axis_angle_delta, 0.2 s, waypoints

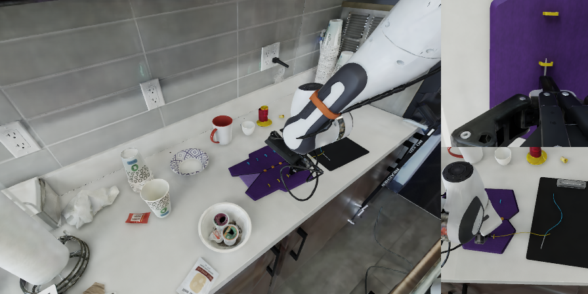R 510 16 17, -1 0 -100, 100 -3 -1, 1. Camera 159 500 631, 67 -35 -65, -51 -86 -6

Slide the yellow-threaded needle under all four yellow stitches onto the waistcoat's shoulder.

position: 0.0 0.8 0.1; rotation: -0.30 -0.20 -0.93 0.7; gripper: 0.0
